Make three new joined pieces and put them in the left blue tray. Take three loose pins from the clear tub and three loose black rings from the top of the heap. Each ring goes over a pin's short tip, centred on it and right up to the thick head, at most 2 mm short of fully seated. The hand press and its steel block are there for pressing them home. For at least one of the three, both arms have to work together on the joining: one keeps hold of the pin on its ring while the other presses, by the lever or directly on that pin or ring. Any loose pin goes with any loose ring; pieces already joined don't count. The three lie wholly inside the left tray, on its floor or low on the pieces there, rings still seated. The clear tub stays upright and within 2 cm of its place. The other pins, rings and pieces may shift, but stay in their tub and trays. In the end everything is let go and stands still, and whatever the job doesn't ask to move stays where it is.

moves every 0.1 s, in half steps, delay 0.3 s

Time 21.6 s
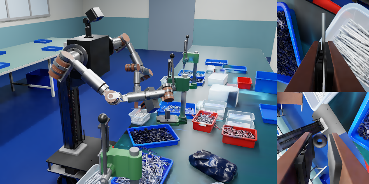C520 R507666653451559564510577437014e469638599 L500689688499591458506542591002e522654784

R488528527e486516496 L467502497480576461498e451552534
R490526525e488508491 L473502495484566466498e468536528
R488522521 L480500492487556470498
R490518520 L493494487491534482498
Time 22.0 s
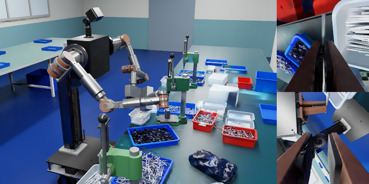C520 R503666659452550572495581441014e464647600 L493688687499585447562543566002e516663790

R490516519 L506490487497512492498e473512490
R491512512 L505492490e451524488
R496508508 L498498494
R499504504
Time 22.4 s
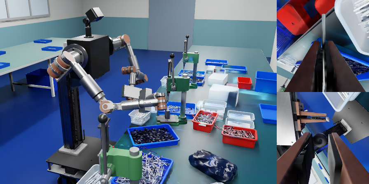C520 R501671664452550573495581441014e462649600 L491687685495580441587533537002e513666793

Re499496492 Le485508499
Re500496489 Le485508499
hold
hold
